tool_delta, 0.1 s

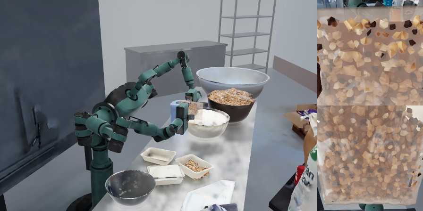R 164 593 1529, 38 0 92, 0 100 1, 86. L 155 594 1572, -38 1 -92, -1 100 1, 60. Base. Camera 876, 0 34 94, 100 0 0

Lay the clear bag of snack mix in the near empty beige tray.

R498500511500500500500 L502498519500500500459 B500500500
